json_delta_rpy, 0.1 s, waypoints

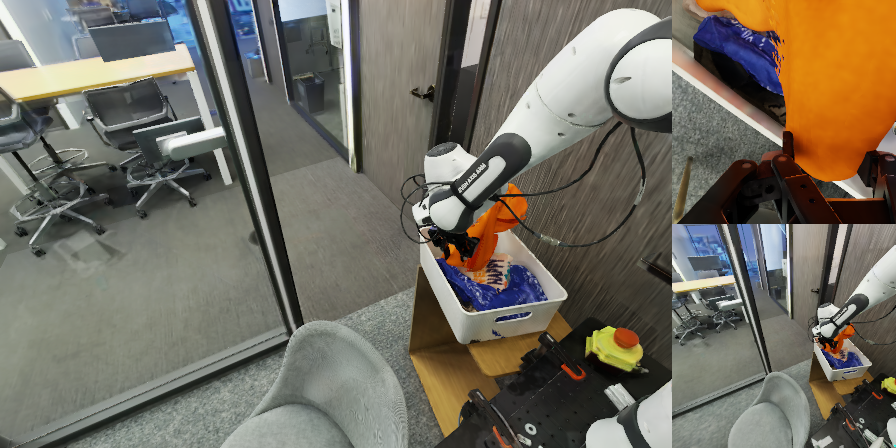R 503 -86 230, -16 -16 -97, -93 -30 21, 42. Camera 83 463 933, 69 -31 -65, -48 -87 -8

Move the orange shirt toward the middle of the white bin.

{"arm": {"position": {"x": -4.3, "y": 2.3, "z": 12.0}, "rotation": {"roll": 0.0, "pitch": -2.4, "yaw": 2.2}, "grip": 0.05}}
